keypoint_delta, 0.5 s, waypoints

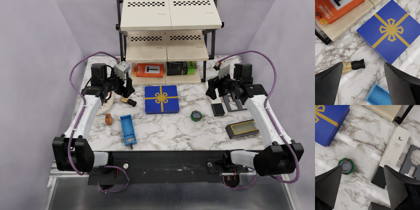R 280 712 511, -41 64 65, 84 -2 54, 70. L -151 713 532, 58 50 64, 76 -4 -65, 71. Camera 929, 0 86 51, 100 0 0

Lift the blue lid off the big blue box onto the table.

R445562591484515356383510440 L519565574479552366577540415
